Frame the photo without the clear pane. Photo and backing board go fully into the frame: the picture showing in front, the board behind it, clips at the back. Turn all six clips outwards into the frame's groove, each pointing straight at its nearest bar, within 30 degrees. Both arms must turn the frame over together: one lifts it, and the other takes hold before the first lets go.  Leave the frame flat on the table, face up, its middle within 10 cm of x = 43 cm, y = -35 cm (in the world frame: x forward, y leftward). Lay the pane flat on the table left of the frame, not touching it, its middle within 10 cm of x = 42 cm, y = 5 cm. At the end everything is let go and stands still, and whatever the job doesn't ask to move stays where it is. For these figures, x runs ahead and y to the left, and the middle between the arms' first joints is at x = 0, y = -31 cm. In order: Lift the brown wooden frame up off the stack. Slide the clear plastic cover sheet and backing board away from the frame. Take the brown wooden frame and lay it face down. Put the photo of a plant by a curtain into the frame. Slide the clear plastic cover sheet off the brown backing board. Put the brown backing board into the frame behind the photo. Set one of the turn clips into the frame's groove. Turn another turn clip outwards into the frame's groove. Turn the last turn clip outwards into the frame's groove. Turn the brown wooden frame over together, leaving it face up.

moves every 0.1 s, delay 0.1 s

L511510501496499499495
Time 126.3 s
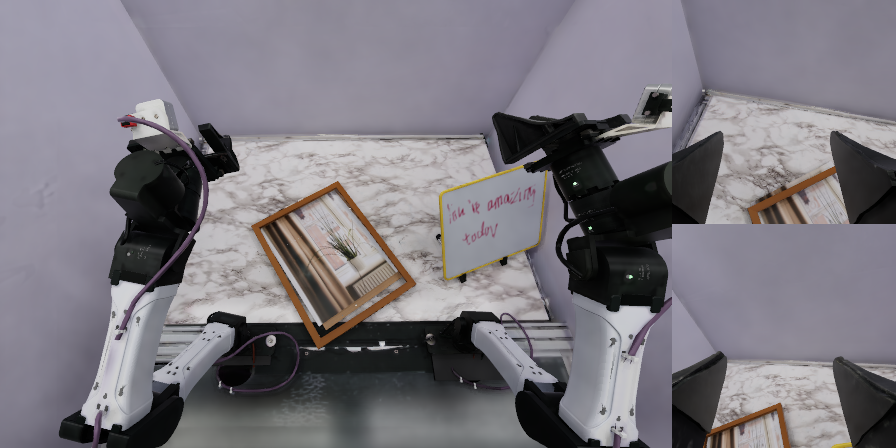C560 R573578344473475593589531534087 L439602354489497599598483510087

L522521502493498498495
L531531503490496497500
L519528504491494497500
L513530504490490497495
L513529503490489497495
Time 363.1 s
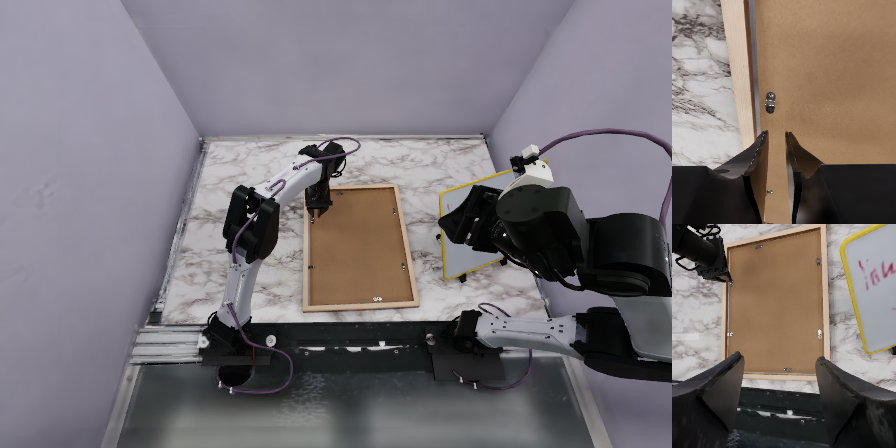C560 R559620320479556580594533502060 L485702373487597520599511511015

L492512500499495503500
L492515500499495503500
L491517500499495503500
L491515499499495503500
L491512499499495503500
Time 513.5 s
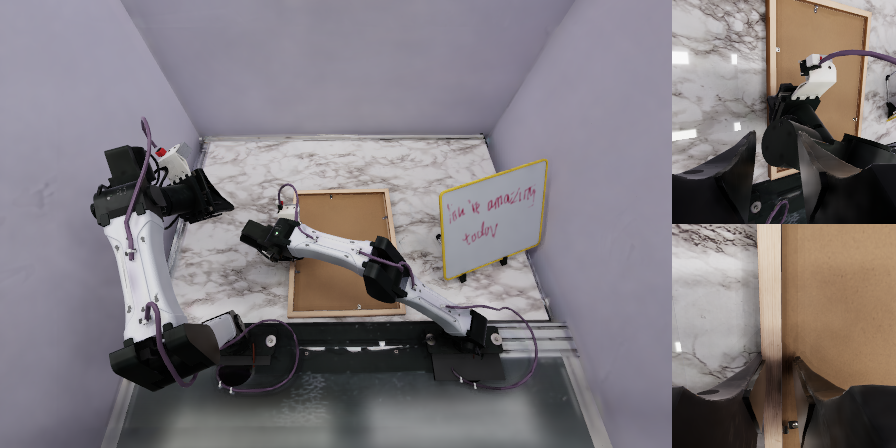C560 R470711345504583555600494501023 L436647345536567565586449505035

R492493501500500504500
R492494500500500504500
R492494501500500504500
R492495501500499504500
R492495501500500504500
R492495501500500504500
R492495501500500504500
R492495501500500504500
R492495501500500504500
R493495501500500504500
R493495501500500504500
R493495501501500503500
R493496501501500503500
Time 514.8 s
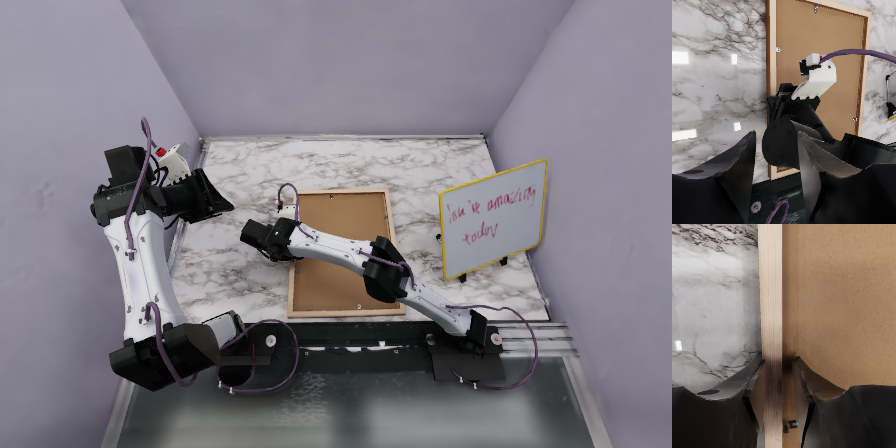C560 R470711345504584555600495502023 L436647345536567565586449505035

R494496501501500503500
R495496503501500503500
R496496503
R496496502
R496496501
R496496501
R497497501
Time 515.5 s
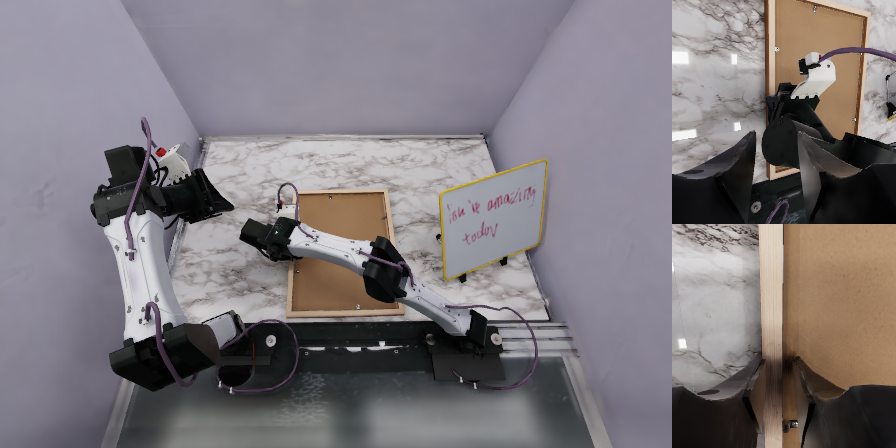C560 R469711345502584554600496502023 L436647345536567565586449505035

R499497501
R501497501
R503497501
R503497500
R503497500
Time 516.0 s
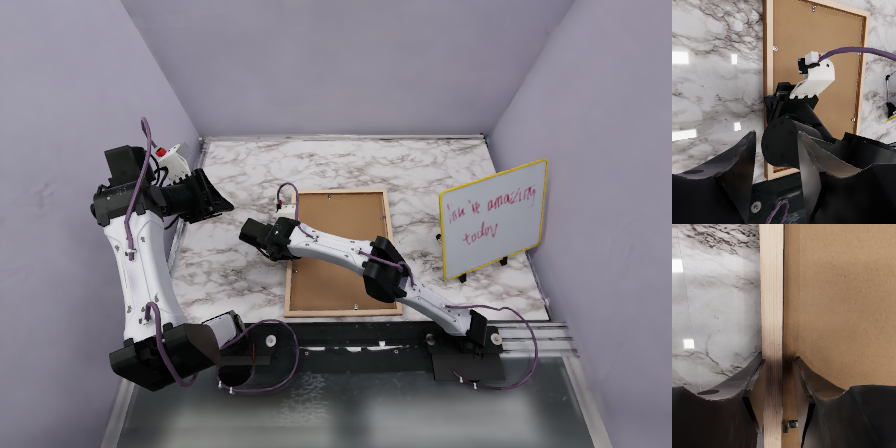C560 R468711345501584555600498502023 L436647345536567565586449505035

R502497500
R502497500
R502497500
R502498500
R503497501
R503496501
R502495500
R501493499
R500493500
R500492500
R499493501501500499494
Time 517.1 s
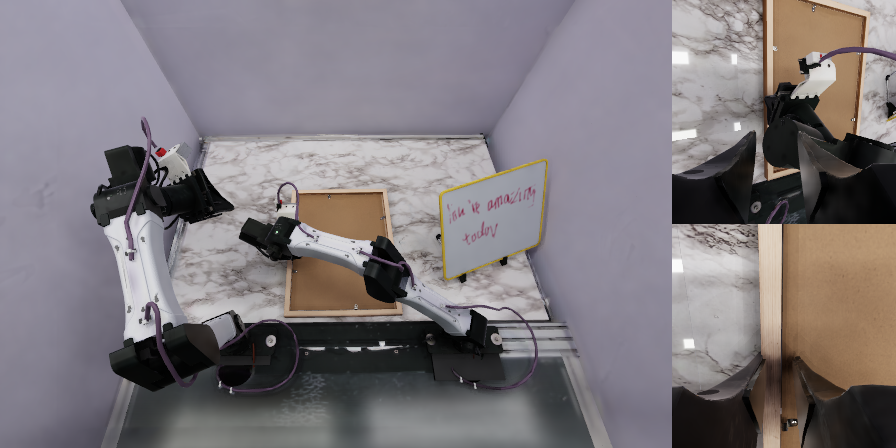C560 R467709346500584555600499502024 L436647345536567565586449505035

R500498500501500498494
R503504499500500497495
R504508499500501496500
R505510499499501495500
R504510499499501495500
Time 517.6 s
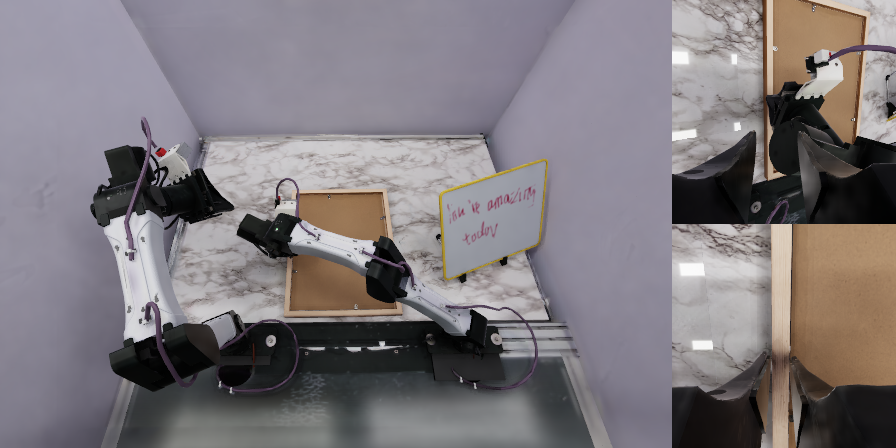C560 R466706346498583556600501502018 L436647345536567565586449505035

R504511499499501495500
R507514498499501495500
R508514498499501495500
R506509499500501497500
R503504500
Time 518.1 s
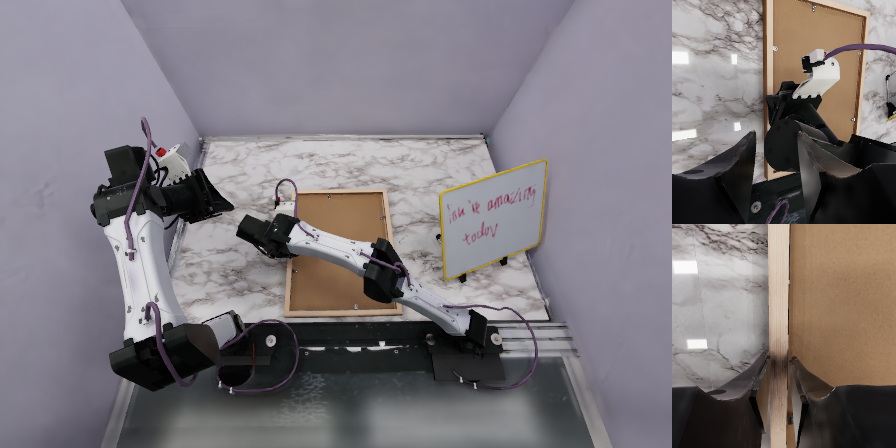C560 R467708346500584555600499502018 L436647345536567565586449505035

R502503500
hold
hold
hold
R500497501
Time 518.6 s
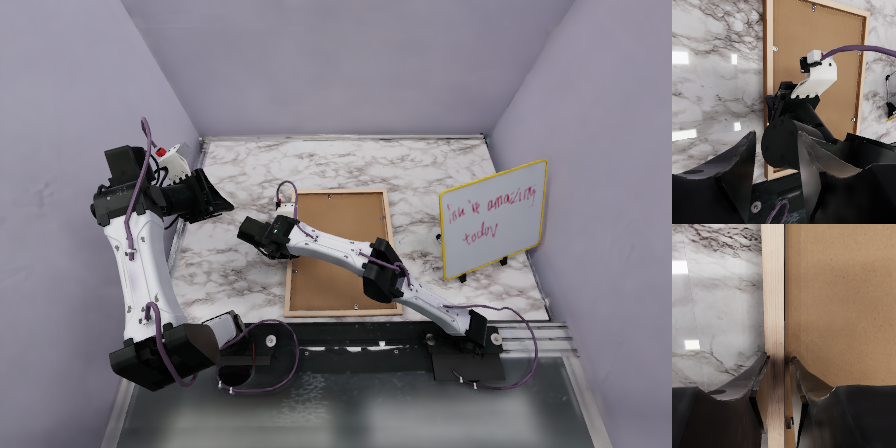C560 R467709346502584555600498501018 L436647345536567565586449505035

R500496501
R500496501
R500496501
R500496501
R500497501
R499497501
R499499500
R499500501
R499500501
R499502500
R499503500
R499503500
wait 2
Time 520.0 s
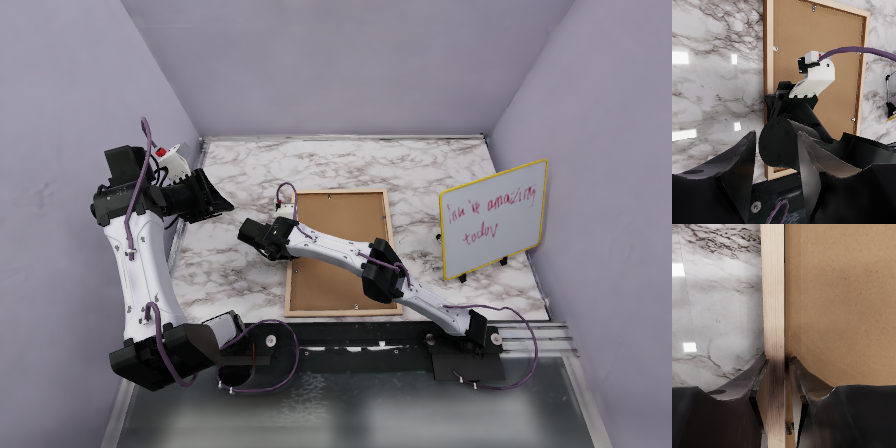C560 R467711346502583556600497500018 L436647345536567565586449505035

R499499500
R499499499
R499498499
R499498499
R499498500
R499498500
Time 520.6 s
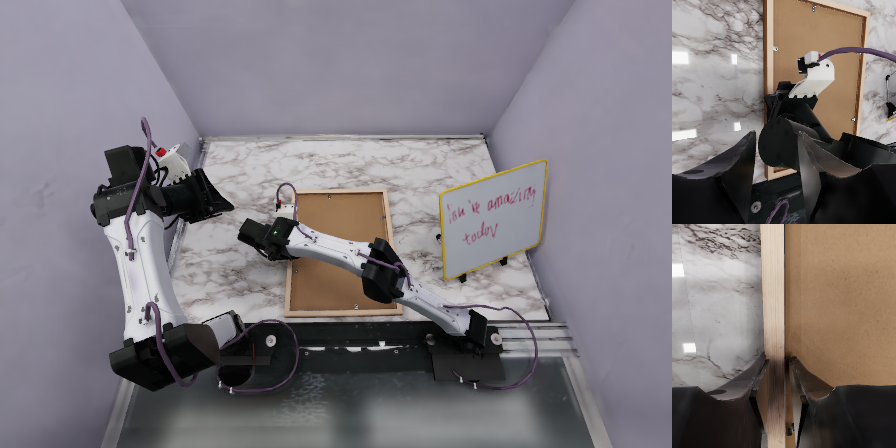C560 R467711346502583556600497500018 L436647345536567565586449505035

R499498499
R499498500
R499498500
R499499499
R499498499499499500482
R499498500499499500482
R500499499499499500486
R500499500499499500486
R500499499499499500486
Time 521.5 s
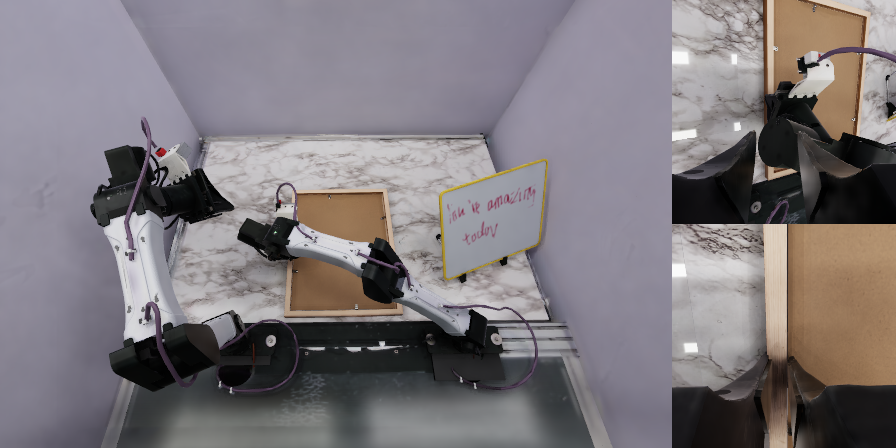C560 R467711346502583556600497501015 L436647345536567565586449505035

hold
hold
hold
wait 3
R499484501499500505490
R498469503499500511490
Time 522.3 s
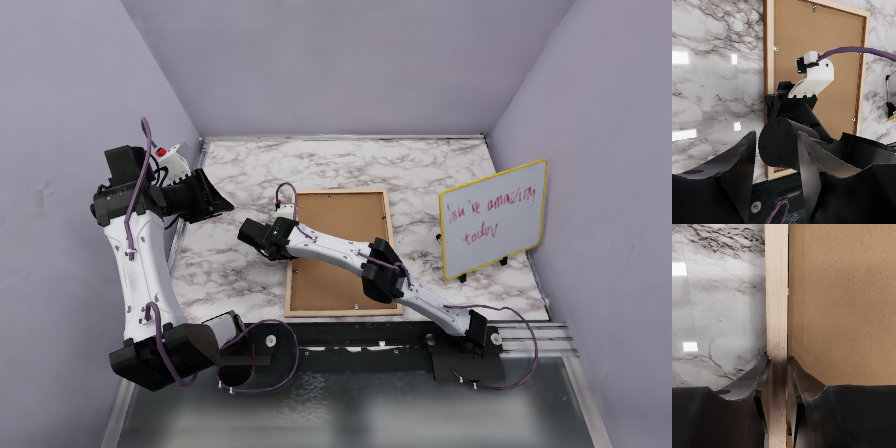C560 R467711346501583555600497501015 L436647345536567565586449505035

R497463503500500513490
R494449507502500517490
R490441514504501521490
R491449515504501519490
R493450515504502519490
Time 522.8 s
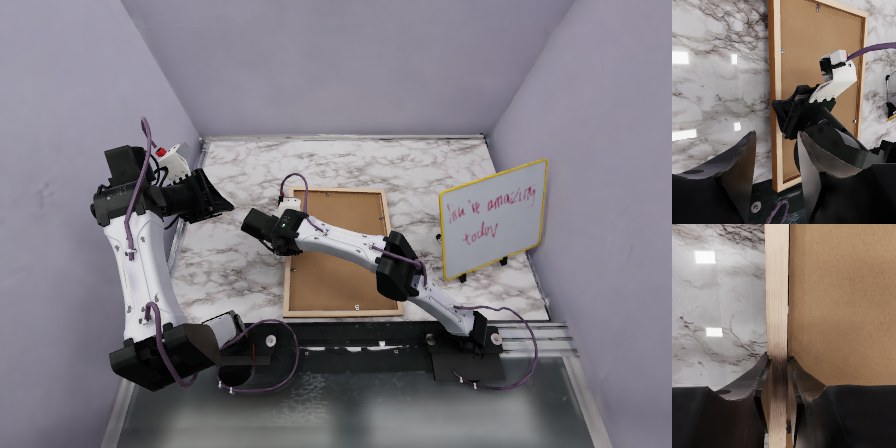C560 R466698344487585551599513503015 L436647345536567565586449505035

R492449515504501519490
R493457513505501517490
R491451514505501519490
R489446515505502521490
R489452515505502519490
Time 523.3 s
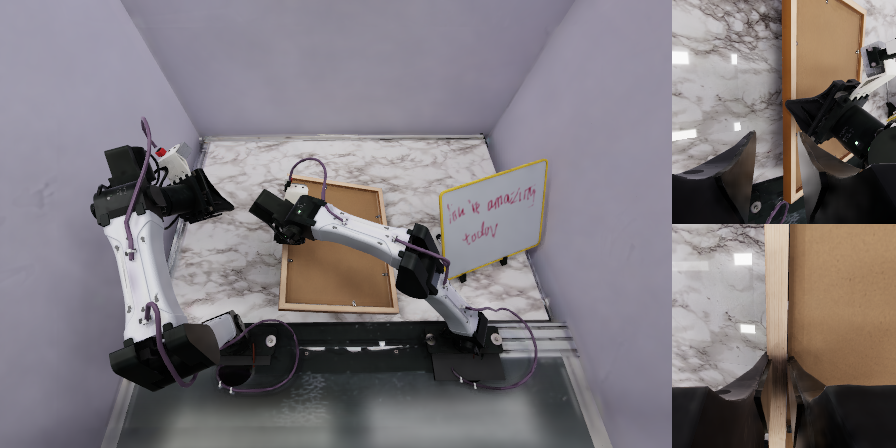C560 R466686346476583550596527503015 L436647345536567565586449505035

R488447516505502522490
R489444516505503524490
R490452515505503520490
R488447516505503524490 L501496500500500492500
R485442517505504527490 L502492500500500484500
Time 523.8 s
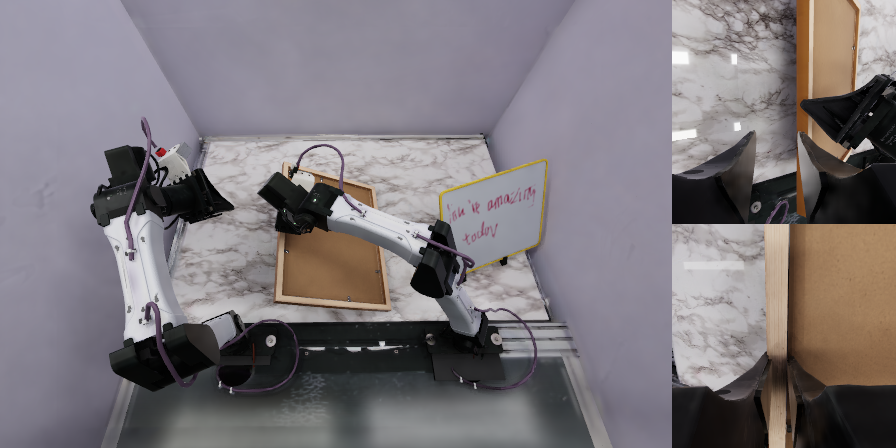C560 R465674347462578549591542503015 L436647345536567565586449505035

R485437518504504530490 L503489499501500476500
R483430519504504533490 L506487499501501471500
R480428519504504535490 L510484499502502468500
R479430518504504536490 L513484498502503466500
R478433517504504536490 L514484497502502465500
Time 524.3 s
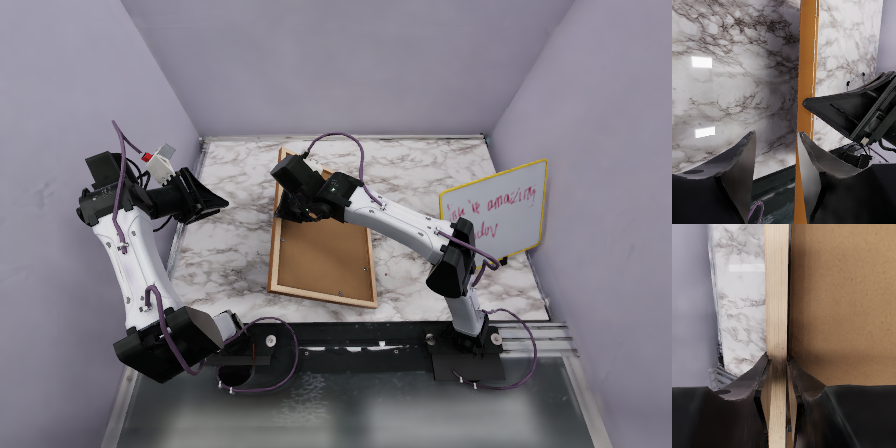C560 R465661350448570549581559502015 L435644345548556568572431506035

R478434517504504537490 L513485497501502464500
R479433518504504539490 L513484497501502464500
R479430518504504541490 L511482498502502464500
R493429516504503543490 L510482498502502463500
R506428514504502544490 L509481498503501464500
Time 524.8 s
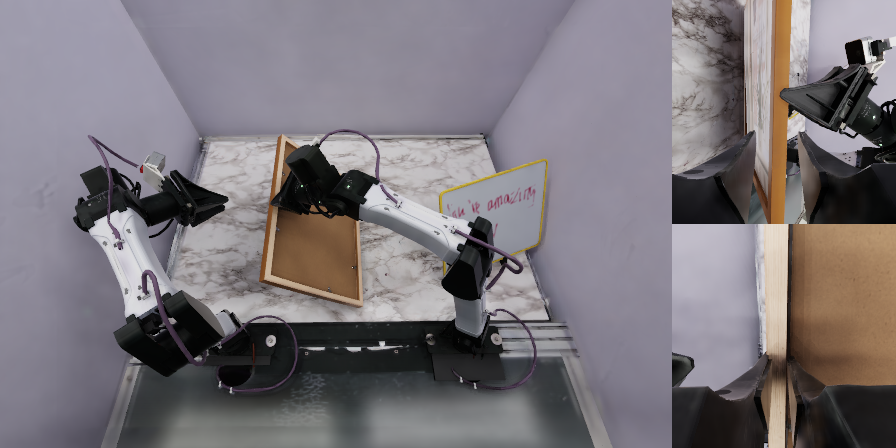C560 R464652354434556550564576499015 L438640344565532569539408506035

R519432511504502543490 L513480498503501466500
R527435511504502542490 L519478497504501469500
R521442511503502538490 L519474496506502476500
R522450510503501536490 L528471497507503482500
R524455510503500535490 L539477497505504485500
